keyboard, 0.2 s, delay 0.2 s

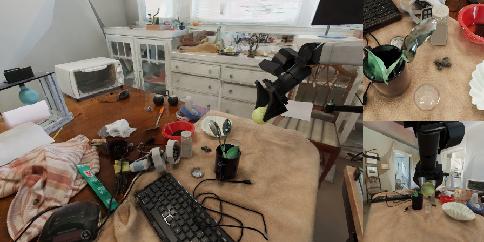R 287 324 592, -73 67 -12, -14 3 99, 60. Camera 509, 0 51 86, 100 0 0

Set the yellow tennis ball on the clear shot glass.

> a19 f16 s1 k1 q2 j5 x4
